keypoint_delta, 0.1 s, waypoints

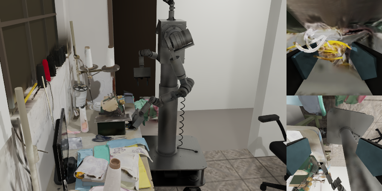R -6 685 2170, 5 94 -34, 99 0 14, 81. L -108 858 1639, -61 79 -6, -10 0 99, 56. Base. Camera 841, 0 34 94, 100 0 0

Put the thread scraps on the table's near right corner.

R500499500496501500505501502 L498501502499498504500498495 B500500500
